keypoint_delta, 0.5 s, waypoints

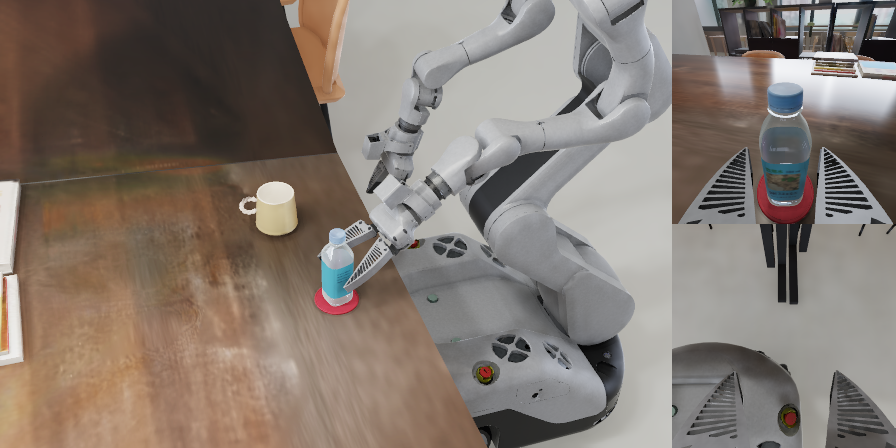R 109 1625 2057, -28 96 -7, -28 -1 96, 119. L 3 1329 1479, -76 48 -44, -50 0 87, 90. Base. Camera 1408, 0 63 77, 100 0 0

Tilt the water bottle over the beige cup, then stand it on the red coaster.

R499500500501499499501499499 L516481511498500503502498495 B500500500
